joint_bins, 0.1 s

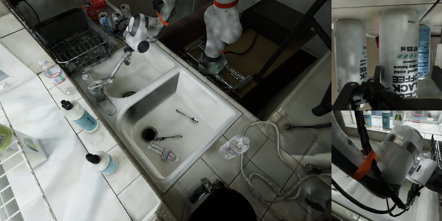R joints -12 12 -22 -133 -105 121 147, 393 -484 84, -8 -97 -24, 100 -8 1, 76. Camera 737 434 723, -28 -36 -89, -78 62 0

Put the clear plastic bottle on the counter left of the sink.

130 122 131 123 133 125 126 219
